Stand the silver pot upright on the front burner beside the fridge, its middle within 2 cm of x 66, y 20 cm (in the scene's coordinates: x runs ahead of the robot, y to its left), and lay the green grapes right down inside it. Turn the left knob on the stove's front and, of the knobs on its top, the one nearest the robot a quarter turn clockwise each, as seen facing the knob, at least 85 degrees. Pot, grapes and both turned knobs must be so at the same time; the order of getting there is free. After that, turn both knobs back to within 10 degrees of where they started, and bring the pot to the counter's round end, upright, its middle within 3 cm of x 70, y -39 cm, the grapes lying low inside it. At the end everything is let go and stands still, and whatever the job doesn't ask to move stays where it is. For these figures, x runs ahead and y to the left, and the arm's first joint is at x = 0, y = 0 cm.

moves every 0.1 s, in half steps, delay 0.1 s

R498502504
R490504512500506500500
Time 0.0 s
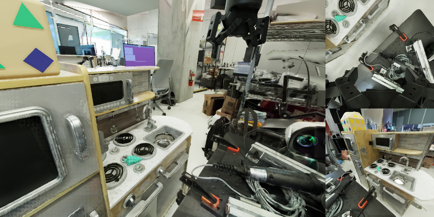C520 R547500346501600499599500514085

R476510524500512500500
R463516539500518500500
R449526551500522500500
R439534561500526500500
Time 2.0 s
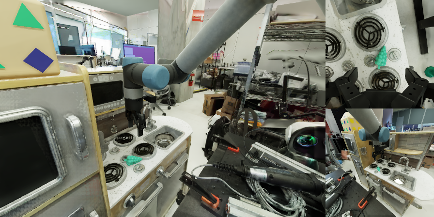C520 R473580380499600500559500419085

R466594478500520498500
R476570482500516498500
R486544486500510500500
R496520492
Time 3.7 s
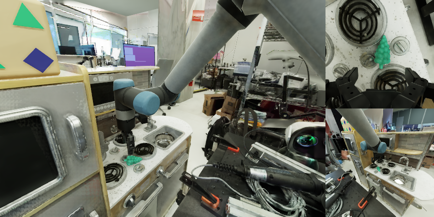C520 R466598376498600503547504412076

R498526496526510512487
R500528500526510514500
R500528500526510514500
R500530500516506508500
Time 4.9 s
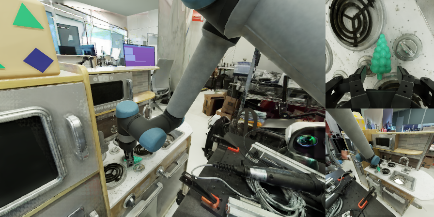C520 R465612375490596525538527411056

R498504502
R498502502
R498500502500500500460
R498498502500500500460
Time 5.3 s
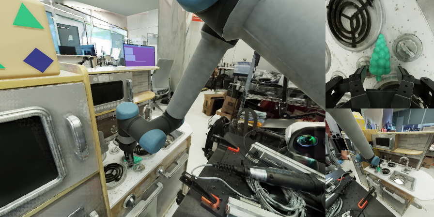C520 R466613375490596525538527411055

R498500502500500500460
R498500502500500502461
R498500502500500500464
R500500500500500500464
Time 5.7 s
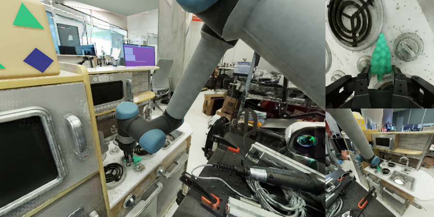C520 R465613376489596525538527411035

R502500500500500500464
hold
hold
hold
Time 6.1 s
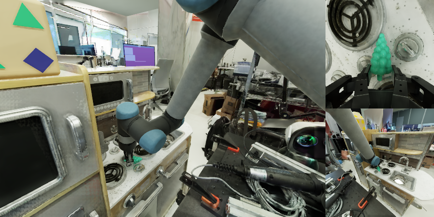C520 R465613375489596525538527411035

hold
R500478502
R500456502
R508430508486500494490
R514420514472500488490
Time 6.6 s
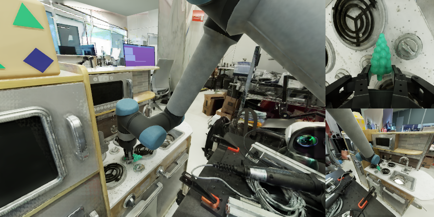C520 R466608376490597524538526411035

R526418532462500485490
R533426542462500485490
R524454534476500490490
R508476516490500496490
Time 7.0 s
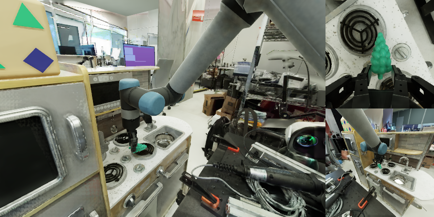C520 R471596381500600502539502408030

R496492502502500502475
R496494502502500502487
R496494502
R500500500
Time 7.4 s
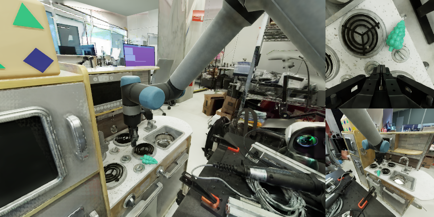C520 R471595382500600500539500408001

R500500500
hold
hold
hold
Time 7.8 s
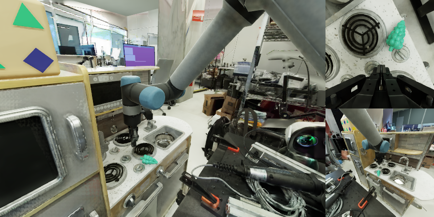C520 R471595382500600500539500408001

R510502496504506500540
R520506492508510502540
R528508488512514504540
R526508488512512504540
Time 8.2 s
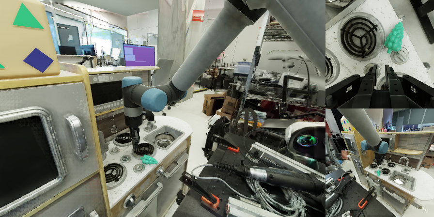C520 R474596381500600503535503406021

R516504492508508502528
R514502494508508502515
R514502492508508502500
R520504490510510502500
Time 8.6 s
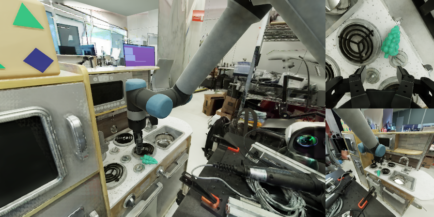C520 R477597379498600509529509405055

R516504492508508502500
R516502492506508502500
R514502492506508502500
R510502494506506502500
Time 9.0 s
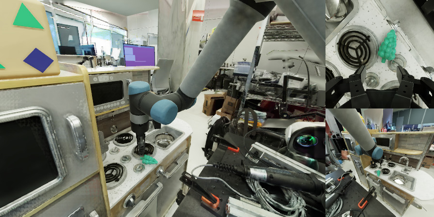C520 R480598378498599514524514404056

R508502494506504502500
R508502494504504502500
R510502494504506502500
R510502496504506502500
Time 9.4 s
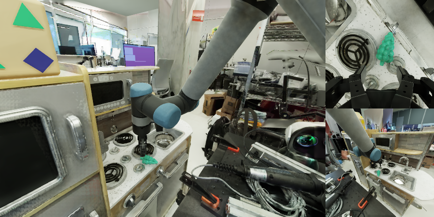C520 R482598377497599517521517404056

R508500496
R508500496504502500500
R506500496
R506500496504504500500
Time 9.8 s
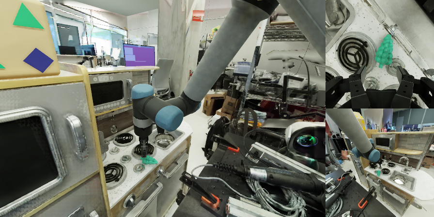C520 R484599377497598519519519404056

R504500496
R504500496502504502500
R504500496
R506500496502502502500
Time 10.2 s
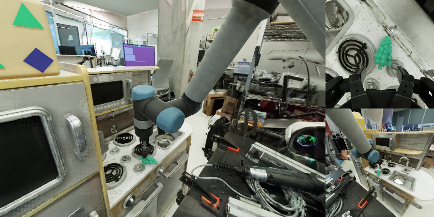C520 R485599376497598520517521404056

R506500498504502500500
R504500498
R504500498502504500500
R506502496
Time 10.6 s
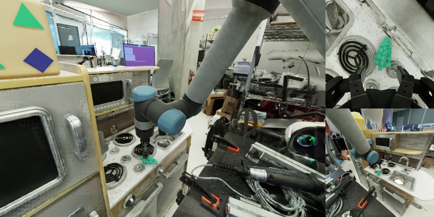C520 R485599376497597522515522404056

R506502496502504502500
R506502496
hold
hold
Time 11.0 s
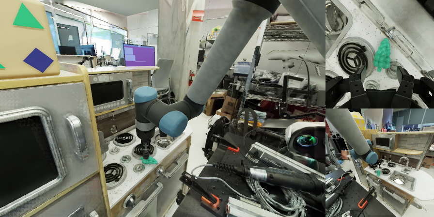C520 R486599375497597523513523404056

hold
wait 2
R500510502
R498520506
R498526506
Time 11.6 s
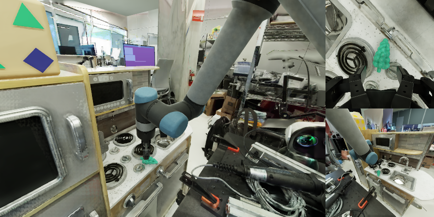C520 R486600375497597523513523404056

R498524506
R500522506
R500522506
R500520506
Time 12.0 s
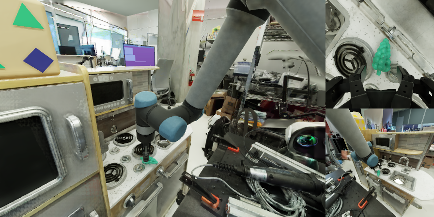C520 R486604376497597523513524404056

R500518504
R500518504
R500516504
R500516504
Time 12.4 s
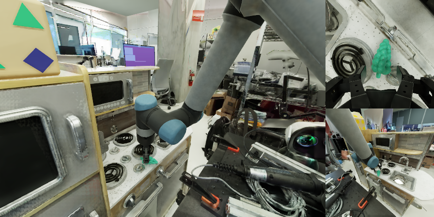C520 R486606377497597523513524404056

R500514504
R500514504
R498512504
R498510502
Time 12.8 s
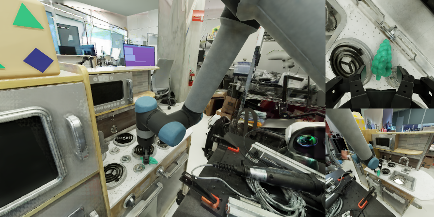C520 R486609377497597523513524404056

R500510502
R500510502
R500510502
R498510502
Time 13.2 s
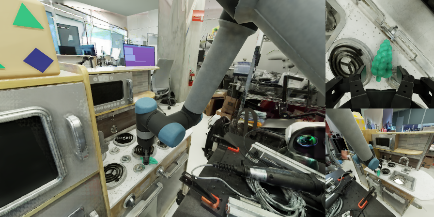C520 R486610378497597523513524404056

R500510502
R500510502
R500510502
R500508500
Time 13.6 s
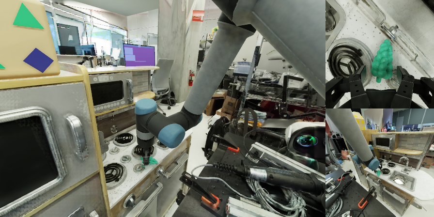C520 R486611378497597524513524404056

R500508500
R500508502
R500510502
R500508502
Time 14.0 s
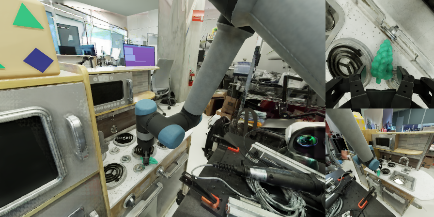C520 R486611378497597524513524404056

R500508500
R500506500500500500460
R500506500500500500460
R500504500500500500460
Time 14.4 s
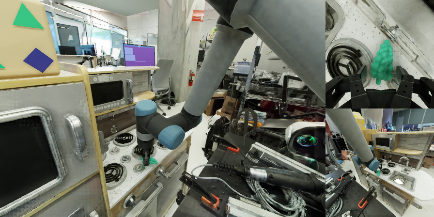C520 R486612378497597524513524404047

R500504500500500500461
R500504498500500500462
R500504498500500500463
R500504498500500498463
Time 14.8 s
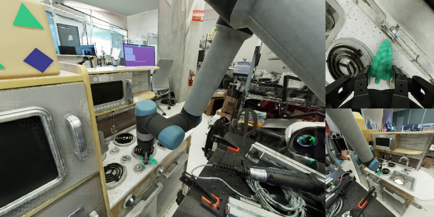C520 R486612378496597524513524404038

R502504498
R502504498
R502504498
R502504498
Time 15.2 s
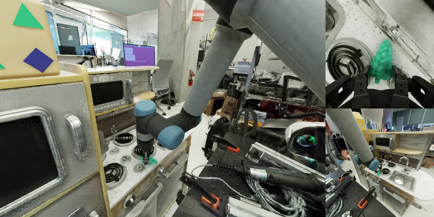C520 R486612379497597524513524404038

R502504498
R502504498
R502504498
R502504498
R502504498
R502504498
R502504498
R502504498
R502482498
R502460498
R502434510486500498490
R502424522472500496490
R505424546462500497490
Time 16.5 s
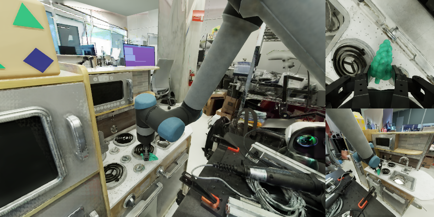C520 R486605379498598519514519403038

R507432560464500497490
R505458546478500498490
R500478520492500500490
R498492502
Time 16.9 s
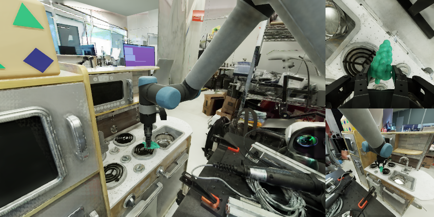C520 R488595387501600499514499401038

R498492502
R498492502
R498494502
R498496502
hold
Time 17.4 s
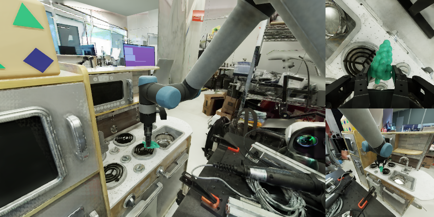C520 R487595387500600500513500401038

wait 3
R502500508500504500490
R506504532500518500490
R513510564500538500490
R521518596500556500490
R534526616500568500490
R544530629498576498490
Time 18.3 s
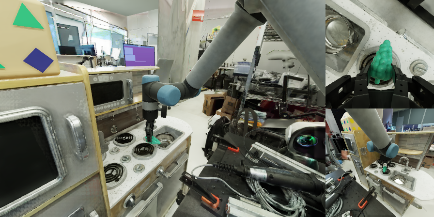C520 R489595397500600500494500400037

R554534633498582498490
R560534631498580500490
R564534621500576500490
R559530603500564500490
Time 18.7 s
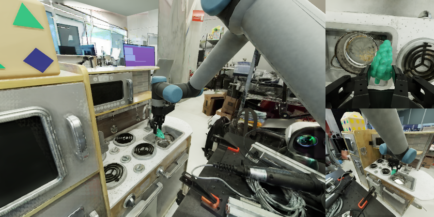C520 R499600424499600500442500419037

R549526577498552498490
R533520548498532498490
R516516520498516498490
R506512504
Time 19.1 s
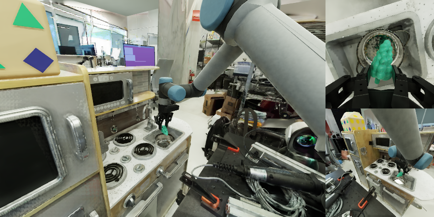C520 R507603438500600500421500439037

R504510498
R504508498
R504510498
R502506498
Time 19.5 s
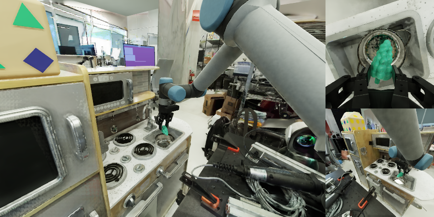C520 R507603438500600500420500440037

R502504498
hold
hold
R500512500
R500524500
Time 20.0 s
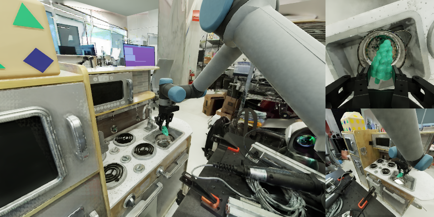C520 R507604438500600500420500440037

R500534500
R500534500
R500534500
R500532502
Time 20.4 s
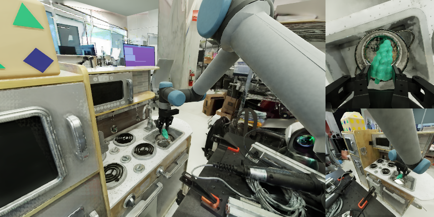C520 R507609438500600500420500440037

R500526502
R500526502
R500528502
R498532502500502500490
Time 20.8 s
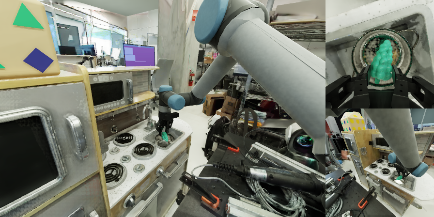C520 R507615438500600500420500440037

R498532502
R500534502
R500534502
R500528500
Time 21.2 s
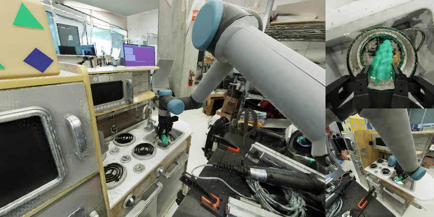C520 R507621438500600499419500441037

R498522500
R498518500
R498514502
R498510500
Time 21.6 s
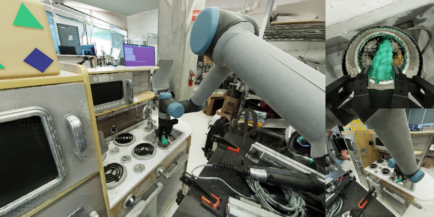C520 R508625438500600499419500441037

R498504500
R498504500
R498502500500500500514
R500502500500500500512
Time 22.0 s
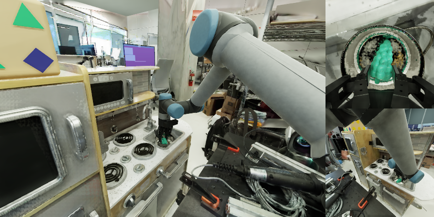C520 R507626438500600499419500441037

R500500500500500500512
R498500500500500500507
hold
hold
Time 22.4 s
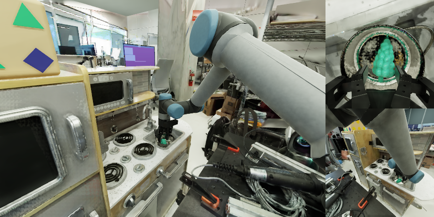C520 R507626438500600499419500441049

hold
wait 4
R500464500
R500428500
R528412514502500502477
